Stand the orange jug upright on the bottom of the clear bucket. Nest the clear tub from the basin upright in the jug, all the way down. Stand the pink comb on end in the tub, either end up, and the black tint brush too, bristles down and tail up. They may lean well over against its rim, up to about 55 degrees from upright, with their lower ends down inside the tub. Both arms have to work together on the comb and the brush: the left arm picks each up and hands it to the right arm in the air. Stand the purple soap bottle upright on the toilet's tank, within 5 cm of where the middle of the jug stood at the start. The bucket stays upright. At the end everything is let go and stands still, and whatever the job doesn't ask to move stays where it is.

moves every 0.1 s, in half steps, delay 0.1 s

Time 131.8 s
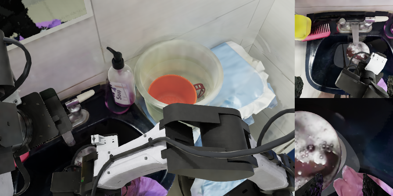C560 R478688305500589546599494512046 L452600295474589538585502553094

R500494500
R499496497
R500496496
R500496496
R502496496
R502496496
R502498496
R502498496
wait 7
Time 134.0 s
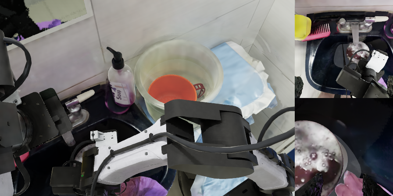C560 R477687308498588547599496511046 L452600295474589538585502553094

R511586519
R511572510497498496500
R509556505
R508546502
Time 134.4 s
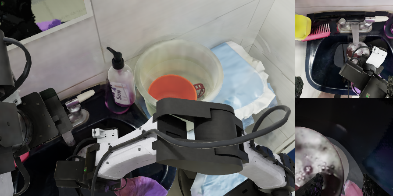C560 R477693312498588547599496512046 L452600295474589538585502553094

R509544500
R512544499496500494500
R513538500496500494500
R509524500
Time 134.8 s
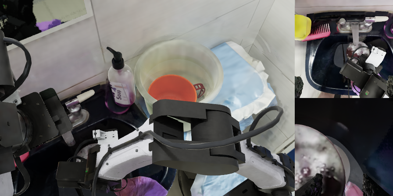C560 R477696312498588547599496512046 L452600295474589538585502553094

R503508499
R498502499
hold
hold
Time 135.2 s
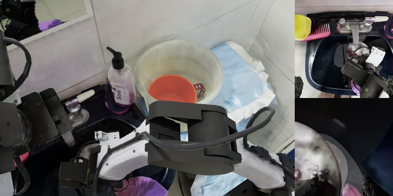C560 R478698312499589546599495512046 L452600295474589538585502553094

hold
hold
R502500501501500498460
R500500500501500498460
R500500500501500498475
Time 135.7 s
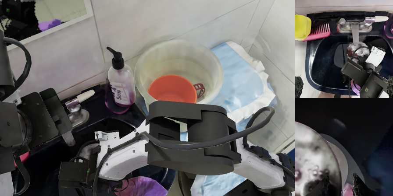C560 R478699312499589546599495512015 L452600295474589538585502553094

R500496500502500501495
R499494502
R499494502
R495472504504502502496
R492450507507502504496
R488426510509502505496
R485402512512502506496
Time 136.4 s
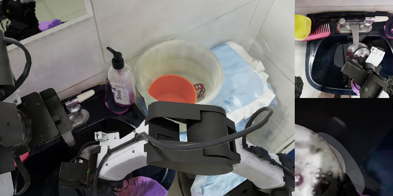C560 R478699311500589545599494513005 L452600295474589538585502553094

R481406515512502508496
R474412516511502513496
R465422516511502517496
R465428516513502518496
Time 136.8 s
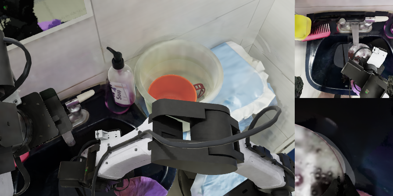C560 R481696311504589545599489513005 L452600295474589538585502553094

R465430516513502518496
R462430517512502520496
R465436516511502519496
R471452512508502515496
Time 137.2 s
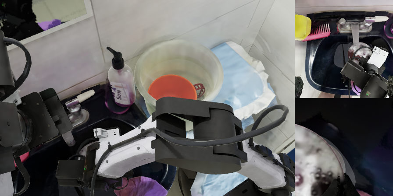C560 R479692312502588547599491512005 L452600295474589538585502553094

R485474508504502509496
R499496502
R505508498
R504508497
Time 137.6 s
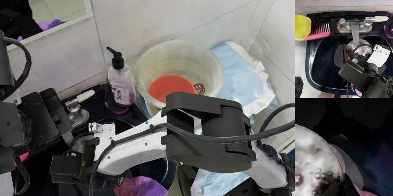C560 R475686314497587550599497512005 L452600295474589538585502553094

R503508499
R503508499
R503508499
R503508499
R503508499
R503506499
R503506499
R530496498498496499496
R557484498498492499496
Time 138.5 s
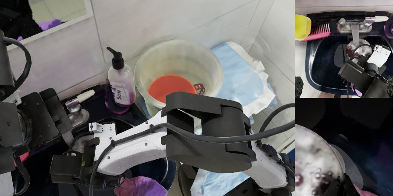C560 R476686314497587550599497512005 L452600295474589538585502553094

R588458500496486500496
R588428500493482505496
R564396506493480510496
R544384511492480512496
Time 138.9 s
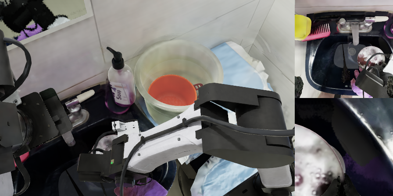C560 R492683313501587550598491515005 L452600295474589538585502553094

R535368516490480506496
R544360516490480497496
R553354516489480490496
R546346515489478490496
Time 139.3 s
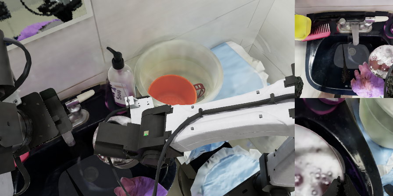C560 R499658318490587549598500521005 L452600295474589538585502553094

R544352523488476492496
R548366529489476495496
R563402548490476493496
R571432563490474493496
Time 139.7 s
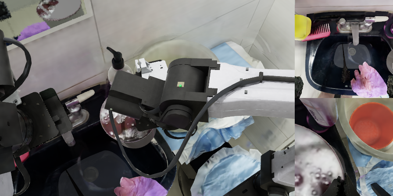C560 R506635325488587547597499525005 L452600295474589538585502553094

R574464583491472495496
R569478597493468501496
R560490603495462506496
R548500608496458512496
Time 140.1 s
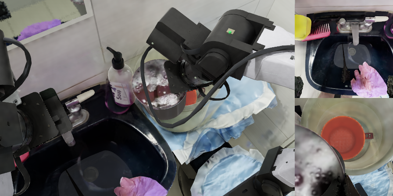C560 R525629342494589544597494525005 L452600295474589538585502553094

R521506603499456515496
R502508600502454519496
R471534582503456520496
R451562569499460520496
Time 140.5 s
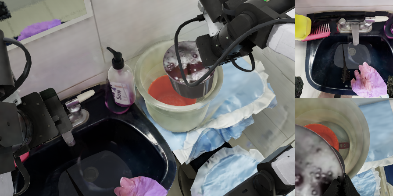C560 R540631355495591541596493529005 L452600295474589538585502553094

R430588549499466520496
R420600537497472519496
R420590533501478521496
R424598526497484519496
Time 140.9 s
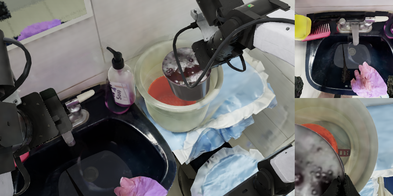C560 R539644362492593537592493538005 L452600295474589538585502553094

R429564520499484520496
R431528525506486523496
R437504526510490525496
R444500521506490523496
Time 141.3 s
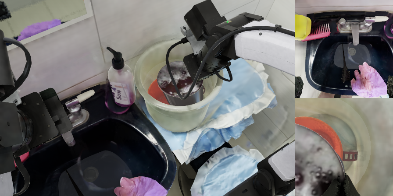C560 R537656362493594533591492541005 L452600295474589538585502553094

R451504513502490521496
R455506508501490521496
R455506508499490520496
R455506508499490520496
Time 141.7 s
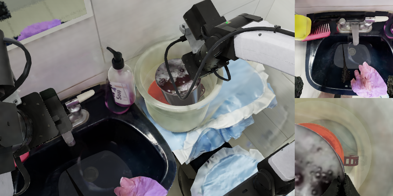C560 R535656364491593536591493541005 L452600295474589538585502553094

R458502508500490518496
R463498506501492516496
R473494504500494513496
R484496501500496509496
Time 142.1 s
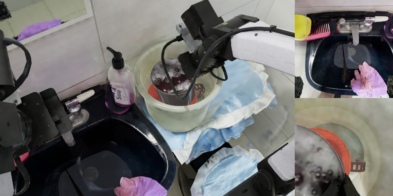C560 R531656365485592535590498543005 L452600295474589538585502553094

R491498500
hold
hold
hold
